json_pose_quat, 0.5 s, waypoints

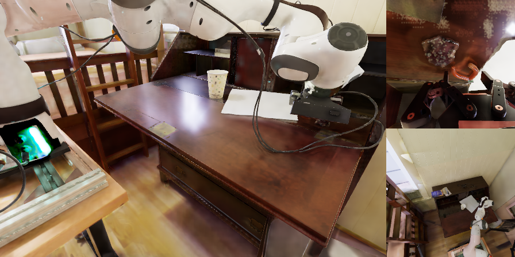R 701 -529 13, 66 17 -73, -24 97 1, 70. Camera -34 -640 281, 65 59 -48, 67 -74 -1
{"arm": {"position": [0.701, -0.529, 0.013], "rotation": [0.365, -0.112, 0.923, 0.048], "gripper": 0.070}}

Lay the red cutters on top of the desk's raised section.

{"arm": {"position": [0.703, -0.529, 0.014], "rotation": [0.367, -0.113, 0.922, 0.047], "gripper": 0.066}}
